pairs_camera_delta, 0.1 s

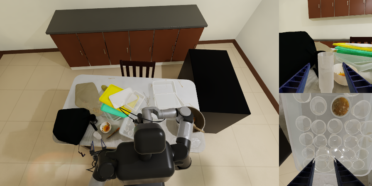R 62 321 1210, -4 54 84, 31 -79 53, 40. L -360 405 1160, -24 -93 27, 97 -21 13, 70. Camera 1330, 0 -52 -85

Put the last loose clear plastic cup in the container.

R: position x=-46 y=-14 z=+17 rotation rx=-0.3 ry=+0.0 rz=-0.5 grip=-1 | L: position x=+0 y=+0 z=+0 grip=+1
